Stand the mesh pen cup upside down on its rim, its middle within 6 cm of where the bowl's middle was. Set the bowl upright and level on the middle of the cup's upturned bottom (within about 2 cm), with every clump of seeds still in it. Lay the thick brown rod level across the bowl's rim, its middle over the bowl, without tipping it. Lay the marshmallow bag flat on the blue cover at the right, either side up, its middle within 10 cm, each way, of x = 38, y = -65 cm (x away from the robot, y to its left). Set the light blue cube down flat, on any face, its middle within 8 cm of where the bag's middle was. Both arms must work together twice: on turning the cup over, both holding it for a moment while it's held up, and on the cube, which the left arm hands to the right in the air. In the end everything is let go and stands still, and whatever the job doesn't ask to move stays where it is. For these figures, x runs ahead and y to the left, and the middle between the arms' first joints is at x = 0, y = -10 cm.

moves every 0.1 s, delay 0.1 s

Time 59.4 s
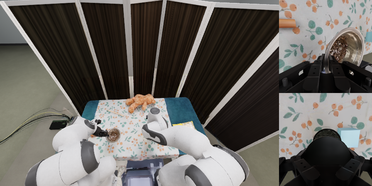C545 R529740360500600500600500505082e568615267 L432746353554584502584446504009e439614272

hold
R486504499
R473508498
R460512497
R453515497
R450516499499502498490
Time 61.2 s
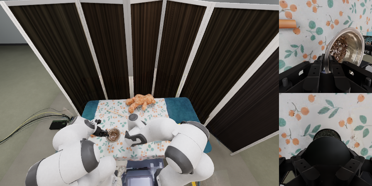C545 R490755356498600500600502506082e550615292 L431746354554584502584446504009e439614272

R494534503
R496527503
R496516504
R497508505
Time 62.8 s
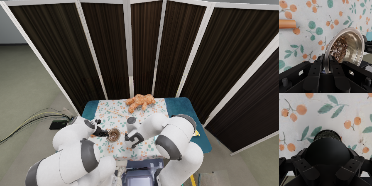C545 R488766357500600499600500505085e544618302 L432746354554584502584446504009e439614272

R502463516
R506452517
R520451512
R533455507
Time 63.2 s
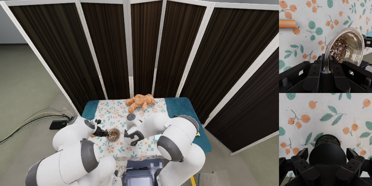C545 R487759363499600501600501503085e546617300 L432746354554584502584446504009e439614272

R541462501
R548468497
R551472492498498500500
R553473490498498500500
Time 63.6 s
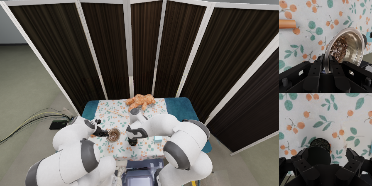C545 R498748368500600502600500503085e553615291 L432746354554584502584446504009e439614272

R542478488498498501500
R541477488497498501500
R542477488497497501500
R546475489497497501500
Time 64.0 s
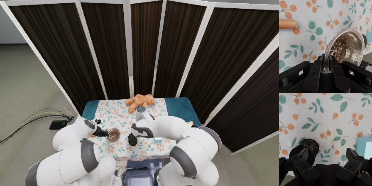C545 R508744369501600502600499502085e557614285 L432746354554584502584446504009e439614272

R539479489498497502500
R540478488498497502500
R541478488498497501500
R546476488498497501500
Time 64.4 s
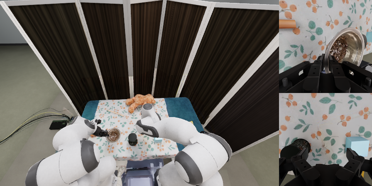C545 R520739371501600501600499502085e562614279 L432746354554584502584446504009e439614272

R538480489498497501500
R539479489498497501500
R538480488498496501500
R538481488498496501500
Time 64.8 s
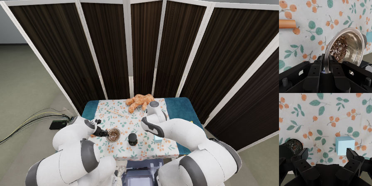C545 R531734372501600501600499501085e565614273 L432746354554584502584446504009e439614272

R535482488499496502500
R529484488499496502500
R523487487498496502500
R518489486498496501500
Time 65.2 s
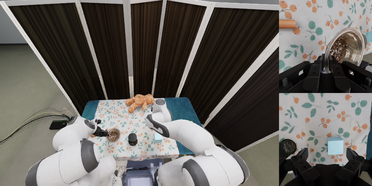C545 R541729373501600501600499501085e567615268 L432746354554584502584446504009e439614272

R515491486498496501500
R513492487498496502500
R510493487498496502500
R509493487498496502500
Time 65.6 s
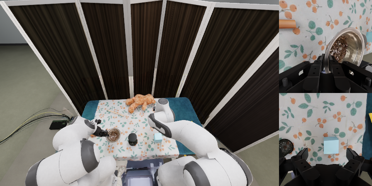C545 R545727373501600502600499501085e568615266 L432746354554584502584446504009e439614272

R509493487498496502500
R510493487498496502500
R508494488498497502500
R506495488498497502500
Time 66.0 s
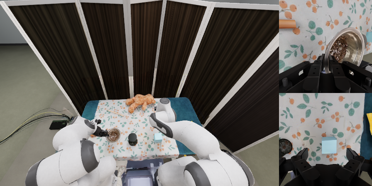C545 R547727373501600502600499501085e569616265 L432746354554584502584446504009e439614272

R503495487497496502500
R502496487497496501500
R501496487498496501500
R501495488498496502500
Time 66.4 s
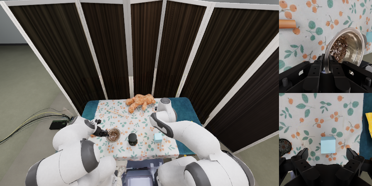C545 R548726373501600501600499501085e569616264 L432746354554584502584446504009e439614272

R500496490498497502500
R499497492
R497499495
R496501497
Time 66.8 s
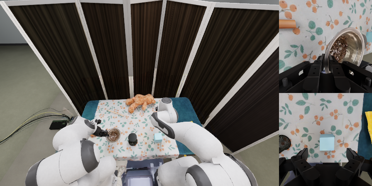C545 R550725371501600500600499504085e570616262 L432746354554584502584446504009e439614272

R496502498
R496502500
R497501501
R498501502
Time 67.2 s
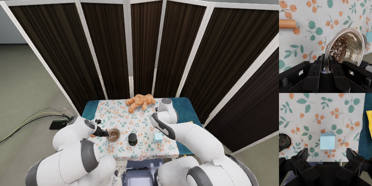C545 R549725370500600499600500505085e570617262 L432746354554584502584446504009e439614272

R499501502
hold
hold
R500500502
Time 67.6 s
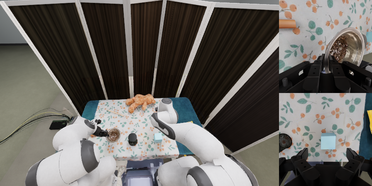C545 R549725370500600499600500504085e570617262 L432746354554584502584446504009e439614272

R500500502
R500500502
R500500502
R500500502
R500500502
R500500502 L512499500
R500500502 L523499500
R500500502 L536499500
R500500502 L544499500
L544500500
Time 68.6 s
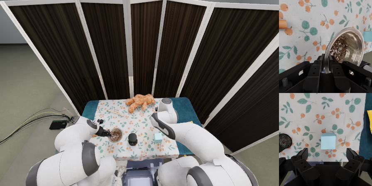C545 R548725370500600499600500504085e570617262 L439745354556583501583444502009e440614271

L543500500500498502492
L543500501500497503492
L542500501500497503492
L543500501500497503492
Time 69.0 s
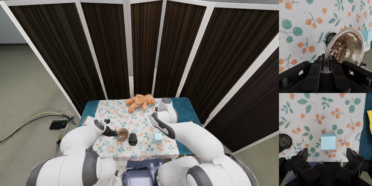C545 R548725370500600499600500504085e570616262 L453745354556583501583444501009e441615267

L544500502500497503492
L541501502500497503492
L537504502499497503492
L533506502499497502492
